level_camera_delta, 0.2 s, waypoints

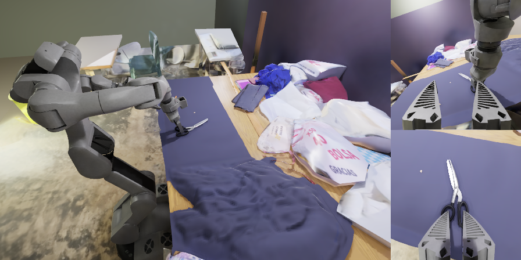R -90 909 1012, 25 96 12, 45 0 -89, 40. L -208 746 1094, 91 39 15, 4 29 -96, 119. Camera 938, 0 67 74, 100 0 0

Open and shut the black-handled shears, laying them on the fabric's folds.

R500506501500499500518
